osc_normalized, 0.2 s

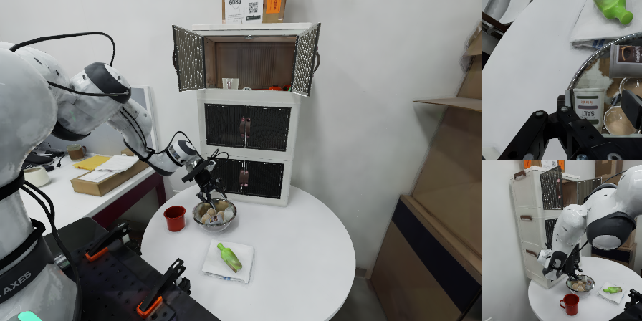R 587 57 117, -15 -80 -58, -59 55 -59, 55. Camera 15 -368 625, 80 46 -39, 50 -86 2

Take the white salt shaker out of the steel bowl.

[-0.002, -0.012, -0.032, -0.003, 0.003, -0.003, -0.24]
